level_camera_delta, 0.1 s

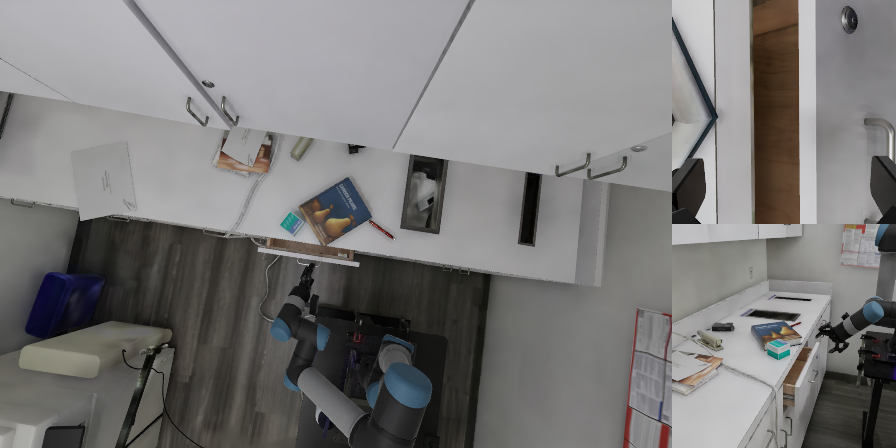R -97 1319 -69, 31 69 65, -10 70 -70, 85. Camera 1349, 0 100 10, 100 0 0

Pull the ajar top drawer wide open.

R461581498496502499500
